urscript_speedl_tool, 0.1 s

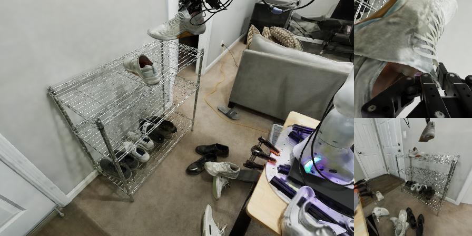R 28 210 998, -64 72 28, -75 -66 -5, 16. Camera 650, 1 69 72, 100 -1 0

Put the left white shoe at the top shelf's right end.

speedl(in_tool([-0.109, -0.089, 0.021, -0.16, 0.17, -0.21]), a=5)
rq_move(254)
